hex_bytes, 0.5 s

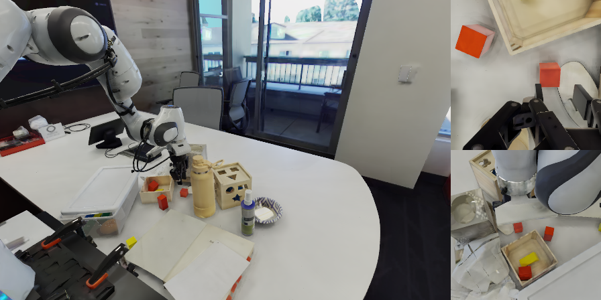R -212 568 834, 0 100 3, 26 -3 96, 40. Camera 658, -1 45 89, 100 2 0

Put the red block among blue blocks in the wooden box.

7FC7F09BE7F77F57EA55E
